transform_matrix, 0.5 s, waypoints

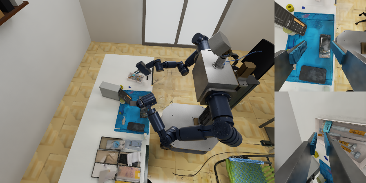R 570 -366 69, 71 -10 -70, -69 9 -72, 16. L 473 80 170, 4 -52 -85, -100 -9 1, 54. Camera 420 710 1197, 7 -59 -80, -99 -12 -1
right matrix: -0.138 -0.692 0.709 0.570 -0.990 0.093 -0.102 -0.366 0.005 -0.716 -0.698 0.069; gripper: 0.016
left matrix: 0.079 -0.996 0.041 0.473 -0.847 -0.089 -0.524 0.080 0.525 0.007 -0.851 0.170; gripper: 0.054

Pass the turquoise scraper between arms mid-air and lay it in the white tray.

right matrix: 0.034 -0.904 0.425 0.546 -0.999 -0.032 0.011 -0.340 0.003 -0.426 -0.905 0.129; gripper: 0.015
left matrix: 0.077 -0.996 0.039 0.473 -0.847 -0.086 -0.524 0.080 0.525 0.007 -0.851 0.170
